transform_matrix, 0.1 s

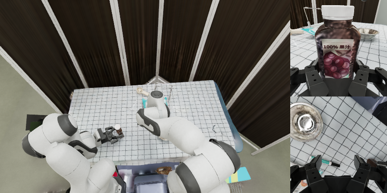R 372 -49 202, -6 12 -99, -55 83 14, 65. L 374 188 65, 45 -85 -26, -88 -47 1, 61. Camera -112 -28 1234, 57 0 -82, -2 -100 -2
right matrix: -0.835 -0.547 -0.064 0.372 -0.550 0.826 0.120 -0.049 -0.013 0.135 -0.991 0.202; gripper: 0.065
left matrix: 0.126 -0.884 0.451 0.374 -0.225 -0.468 -0.855 0.188 0.966 0.006 -0.257 0.065; gripper: 0.061

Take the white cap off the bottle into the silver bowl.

right matrix: -0.816 -0.575 -0.067 0.373 -0.578 0.811 0.093 -0.027 0.001 0.114 -0.993 0.210
left matrix: 0.125 -0.884 0.450 0.373 -0.224 -0.467 -0.855 0.188 0.967 0.007 -0.257 0.065; gripper: 0.021
